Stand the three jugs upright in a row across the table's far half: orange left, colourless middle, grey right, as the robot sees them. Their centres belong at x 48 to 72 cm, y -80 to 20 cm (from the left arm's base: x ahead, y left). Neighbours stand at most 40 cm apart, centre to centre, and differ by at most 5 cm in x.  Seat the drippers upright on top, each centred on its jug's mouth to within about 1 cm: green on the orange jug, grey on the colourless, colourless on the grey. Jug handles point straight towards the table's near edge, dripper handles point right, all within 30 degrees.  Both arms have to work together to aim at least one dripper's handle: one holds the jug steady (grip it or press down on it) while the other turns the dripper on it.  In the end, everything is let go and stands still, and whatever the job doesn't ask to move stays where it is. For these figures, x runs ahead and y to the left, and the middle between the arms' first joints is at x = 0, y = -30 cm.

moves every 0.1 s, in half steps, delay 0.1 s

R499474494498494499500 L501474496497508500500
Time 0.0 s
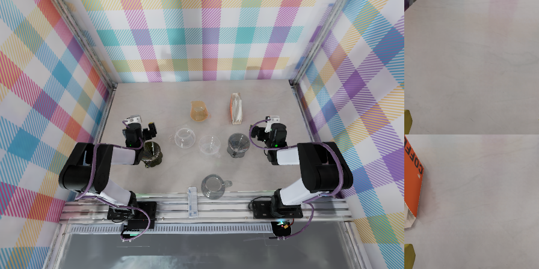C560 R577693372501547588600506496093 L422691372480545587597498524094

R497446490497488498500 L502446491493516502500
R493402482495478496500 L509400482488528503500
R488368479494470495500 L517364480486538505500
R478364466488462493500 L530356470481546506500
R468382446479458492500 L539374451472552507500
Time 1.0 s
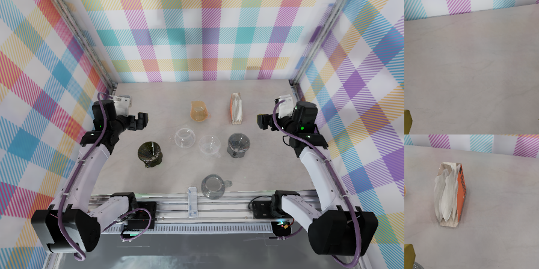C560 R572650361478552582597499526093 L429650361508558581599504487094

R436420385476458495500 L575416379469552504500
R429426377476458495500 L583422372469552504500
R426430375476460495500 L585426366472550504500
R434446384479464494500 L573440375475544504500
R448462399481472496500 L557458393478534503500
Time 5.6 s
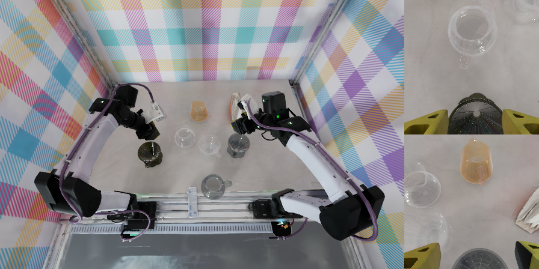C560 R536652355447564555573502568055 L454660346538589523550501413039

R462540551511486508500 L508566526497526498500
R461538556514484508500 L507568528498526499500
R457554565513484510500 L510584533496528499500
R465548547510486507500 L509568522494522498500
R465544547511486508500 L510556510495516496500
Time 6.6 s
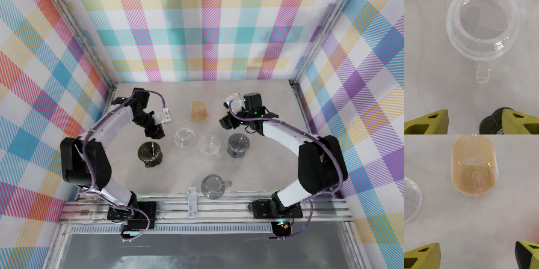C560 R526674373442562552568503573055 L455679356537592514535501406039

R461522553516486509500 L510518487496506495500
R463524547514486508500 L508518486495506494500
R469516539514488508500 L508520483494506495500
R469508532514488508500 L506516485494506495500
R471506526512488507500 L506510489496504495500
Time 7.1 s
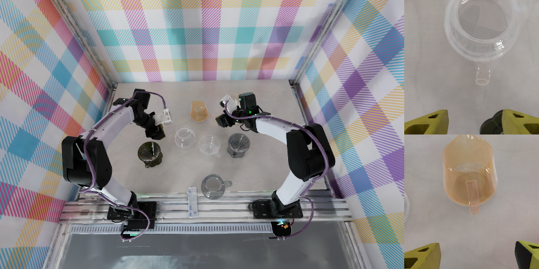C560 R522680380439560552566503575055 L455680355537592514533500406039

R472506521511490506500 L505506494
R472508517509490504500 L502504497
R472510514509490504500
R474510515509490504500
R476512515508490506500
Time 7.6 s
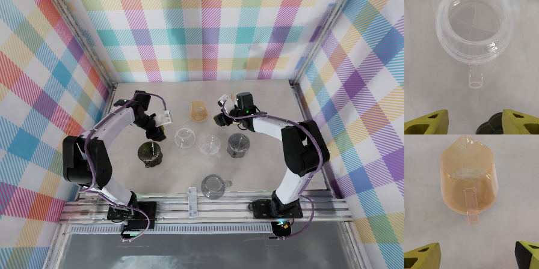C560 R520682383438558552565502576055 L456682354540591512531498405039

R480508513506492505500
R483502510506492505500
R484500508506492505500
R485500506508492503500
R484500505506492505500
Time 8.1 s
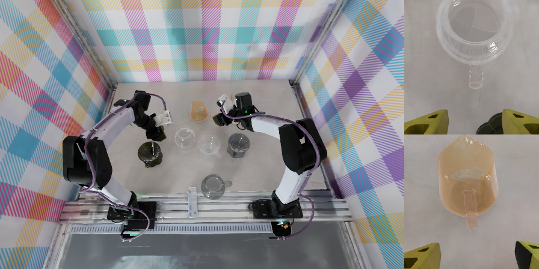C560 R519683384438558552565501576055 L456682354540591512531499405039

R484502505506492505500
R486502505505492504500
R490500503503494502500
R494496501
R497496500
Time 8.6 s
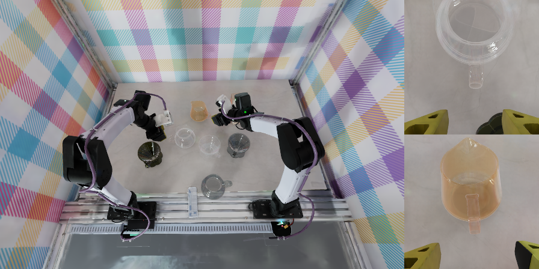C560 R517684385435556552563501578055 L456682354540591512531499405039

hold
hold
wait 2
R491520506 L509518502
R480538513500498500500 L516538505
R468560523 L524560508
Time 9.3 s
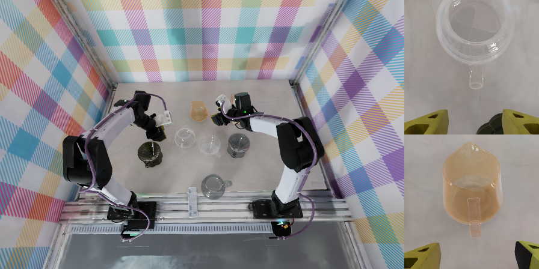C560 R516684386434555551562501578055 L456683354540591512531498405039

R461570529 L533570512500496500500
R466554529 L530558517
R469536532 L526546522507494500500
R473522537504506501500 L524538525507494500500
R484512531504508501500 L516526522506496502500
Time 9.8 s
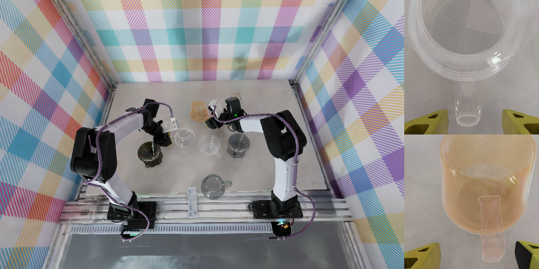C560 R508697389432556548558501581055 L461695354540591509531496405039

R497510520501508498500 L508514516505496504500
R507508510498510499500 L502504511505496504500
R510508510498510499500 L498500509505496504500
R511508508498510499500 L498500506
R511510508498508499500 L499500504
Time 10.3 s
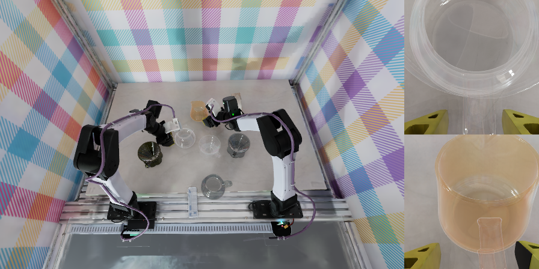C560 R506697391432554549558500581055 L463698356541591511532497405039

R511510506497508498500
R508510503497506498500
R506506502498504499460 L497498500502500501462
R504504501498502499460 L497496500500500500462
R504504498498500499465 L500496500500500500484
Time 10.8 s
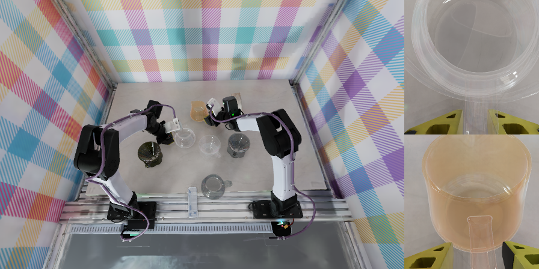C560 R506698393434555551561500579026 L463698356539591512533498406016

R502502497498500499485 L500496500500500500487
R502502497498498499488 L500496500500500500487
R501502496498498499488 L500496500500500500487
R502502497498498499488
R501486496 L500480500
R501470496 L500464500
R501446496 L500438503
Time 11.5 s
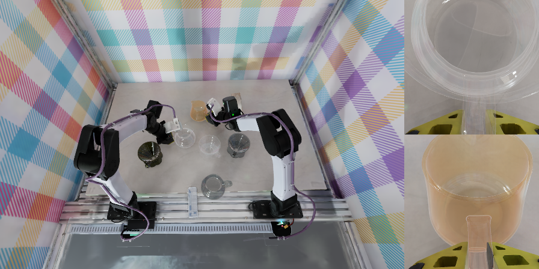C560 R507698393434555551561500579013 L463698356539591512533498406015

R501422496 L500414503
R501410496 L504406508505500496490
R500400497 L507406508508502493490
R496406505511498506490 L508428506506502495490
R496410509515498506490 L506450502505502494490
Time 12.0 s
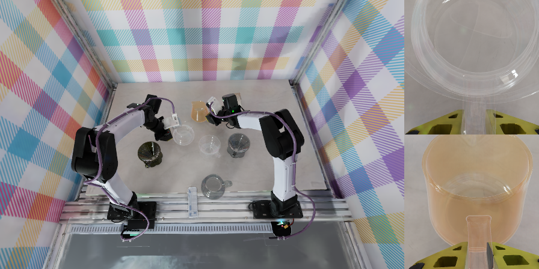C560 R507695391436561547561504579013 L462690356537592511533498406015

R493416512517498508490 L506462502505502494490
R492418514517498508490 L508462506506502495490
R491416516518498509490 L508462509508502493490
R490414517520498510490 L509462512509502494490
R491420516518498509490 L509464512510502493490
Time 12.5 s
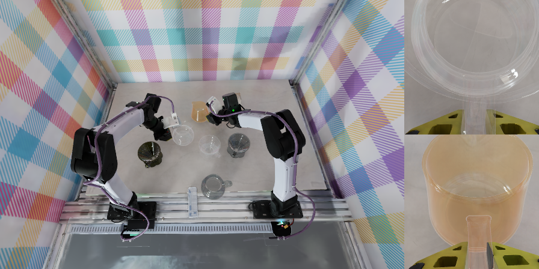C560 R508694390436562546561504579013 L462688355537593509533496406015

R492438514515498506490 L507472510508500493490
R494466508509498504490 L506486505504500495490
R497496500 L506496502
R498512496 L506502499
R498512496 L504502498
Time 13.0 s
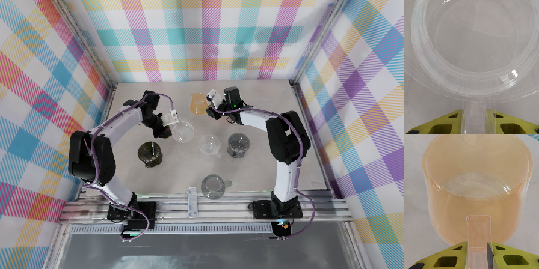C560 R507683393434556551561500579013 L462684357538592513533500406014

R500512497 L503502500
R500512497
R500512497
R498512496
R500512497
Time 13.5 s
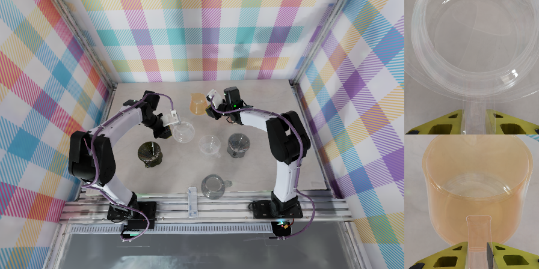C560 R507683393434555551561500579013 L463684356539591512533499406014

R501512496
R502512497
R500512497
R500508500
R500508500
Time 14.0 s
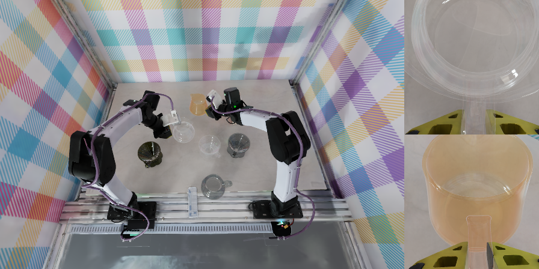C560 R507684392434555551561500579013 L463684356539591512533499406014

R500508500
R500508500
R500508500
R500506500 L490480500500496500490
R500506500 L477458500500492500490
R488498499498506499490 L457440498500484500490
R476490499500510500490 L436430495500476500490
R466482499500512500490 L430430487500474500490
R443484500500522500490 L423442483497472500490
R429486505502530501490 L417458481497470500490
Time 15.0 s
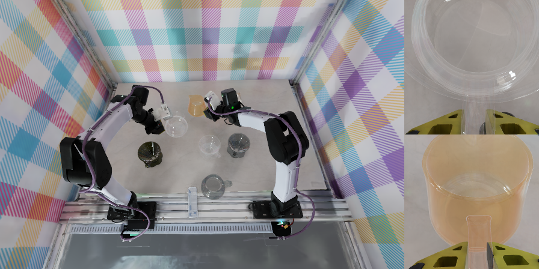C560 R503684391435556551562501579013 L454675358538591518543500410014

R423488513504536501490 L417470481496468499490
R421484519506540502490 L414478481497468500490
R426480525508544503490 L416486479497468500490
R434476531508546503490 L421492479497470500490
R434476528509548504490 L418500476496468499490
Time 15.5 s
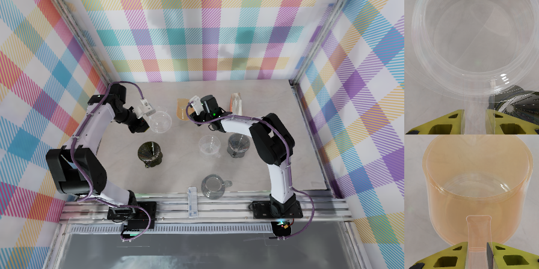C560 R484688387443558558572501570013 L435669358533591527564500423014

R434478525508548503490 L418506473493468500490
R440484520507546500490 L422510471493468500490
R439490515504548498490 L422510471494468498490
R443496513502550497490 L420508473494468498490
R449498512501548496490 L422506474494468498490
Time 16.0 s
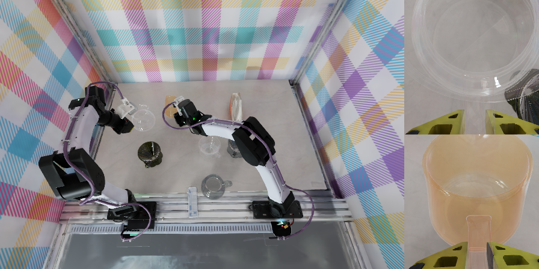C560 R468687388452554569582500557013 L419669357527591532577500437014

R452510507499548494490 L437506478494474498490
R456520505499548492490 L450506480496478499490
R469524504499546492490 L465506484496484499490
R494538501500538490490 L478506486496490499490
R517550500498530489490 L490506490496494499490
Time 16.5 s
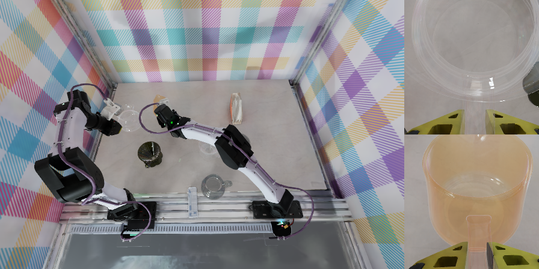C560 R451690389463553576591502542013 L407669354522591536586499450014

R531534506500526490490 L497506490
R529514512503522492490 L499506492
R524490511505518494490 L499506492
R522484511506516495490 L499506492
R522484511505516494490 L499506492
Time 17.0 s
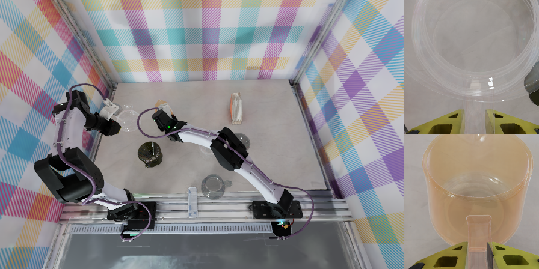C560 R451697388469556577593500537013 L406669354521591536587499451014

R520484510505516494490 L499506492
R518492509505514496490 L498506493
R515504506504512495490 L498506493
R512518501501508496490 L499504494
R508522499501504496490 L501504496
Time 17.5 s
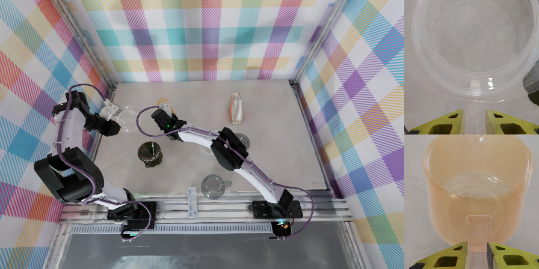C560 R453695389473555579595499532013 L406669354522591535587498452014

R507518498 L501504496
R506512499 L500504497
R506512499 L500504497
R506512499
R506512499502502497540
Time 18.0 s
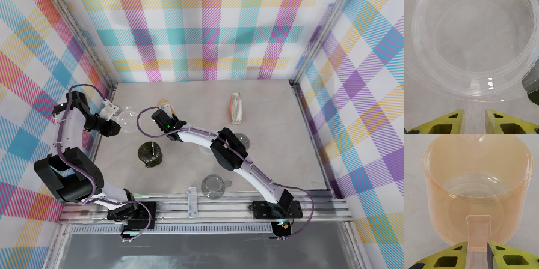C560 R453697389474555579595499532013 L406670353522591535587498452014

R506512499502502497540
R505512496500502497532
R505518494
R506520492496500495500
R504520491496498495500
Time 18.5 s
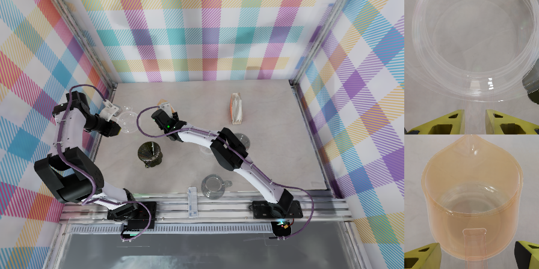C560 R453695390475553581595499530054 L406670353521591534588498452014

R503518492496498495500
R499506494
R502490481
R506478465
R515460446
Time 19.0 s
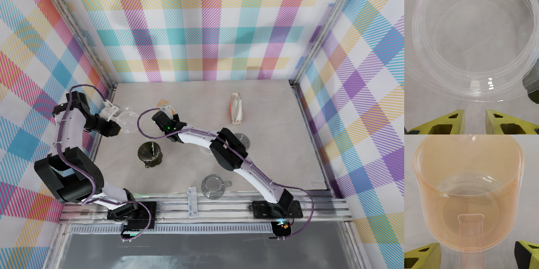C560 R455702387477557579595495531054 L406670353521591534588498452014

R513418442504500508500
R501382466510502517500
R499366482512502521500
R506382489511500518500
R519408484506498512500
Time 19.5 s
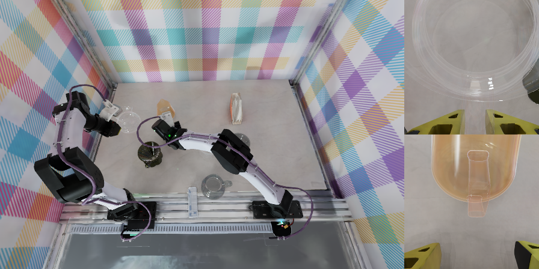C560 R457699377477559577594493533054 L406670353521591534588498452014

R518422483506496509500
R510426487506496509500
R503424490506494512500
R498424489506494512500
R498424489506494512500
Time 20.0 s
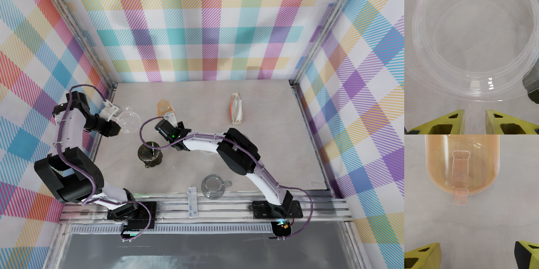C560 R462695374477560577594493534054 L406670353521591534588498452014

R496426489506492512500
R497426488504492511500
R493430492504492511500
R491434496504494511500
R490440497504494511500
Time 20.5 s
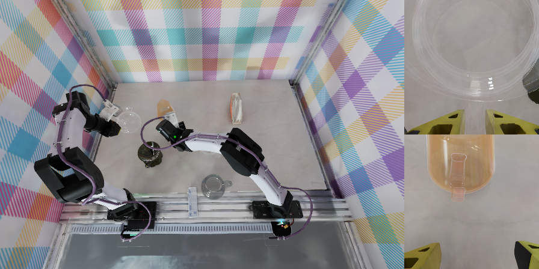C560 R464693372476559577594493535054 L406670353521591534588498452014

R490444497504494511500
R491444498504494511500
R491444498504494511500
R490446500504494511500
R492458501504496508500
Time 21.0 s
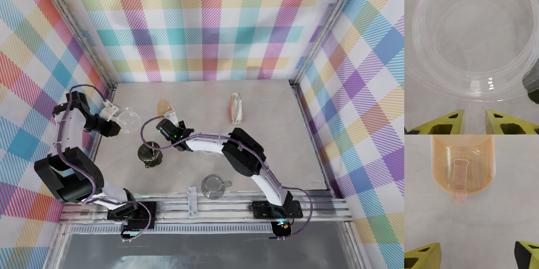C560 R463689371474558577593494536054 L406670353521591534588498452014

R494484501
R498506499
R501514498
R501514498
R503512500
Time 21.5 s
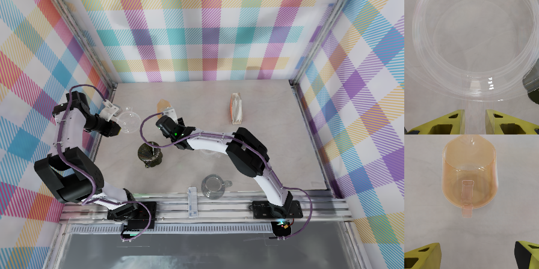C560 R462684371470556578593497537054 L406670353521591534588498452014

R503512500
R503512500
R503512500
R503512500
R503512500
R501512498
R501512498
R503512500
R503512500
R503512500
R501510498
R500510500
R519500484496492495500 L520488507500498500490
R537490467495484494500 L539478514500496500490
R553474449495474494500 L563478522500492500490
R553422449499470502500 L580478530503490500490
R541384458503468512500 L577480535503486500490
R536382462506466515500 L573484539504482501490
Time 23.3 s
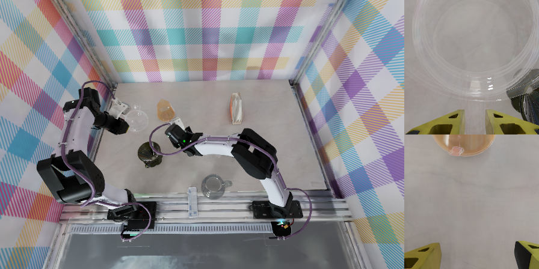C560 R473692361470567568587489549054 L417668355522592533587496451014

R544406458504466511500 L569490541503478502490
R548430456501466506500 L568490546506478502490
R549438451499464504500 L567490550508478503490
R550438450499464504500 L567490555508478503490
R551442448498464503500 L567490557508478503490
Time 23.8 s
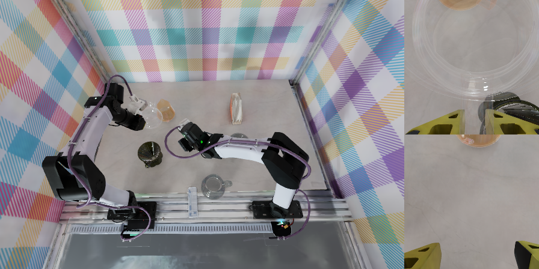C560 R484683351458568559575490565054 L434668358520592533590496456014

R555448443497464500500 L569490564508478503490
R560458440496462499500 L571492568508476503490
R562466437494464498500 L569492569509476504490
R563470435495462496500 L571494568510478503490
R562472434495462496500 L574494568510478503490
